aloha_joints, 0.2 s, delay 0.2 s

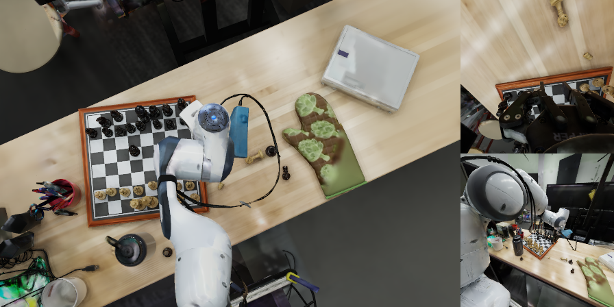R joints 4 11 -26 -113 13 124 -91, 559 -200 107, 4 8 -100, -88 48 0, 42. Camera 337 -167 1413, 13 -6 -99, -43 -90 0
[0.063, 0.199, -0.462, -1.969, 0.222, 2.156, -1.594, 0.48]

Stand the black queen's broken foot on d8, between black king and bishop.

[-0.048, 0.191, -0.548, -1.978, 0.098, 2.152, -1.729, 0.42]
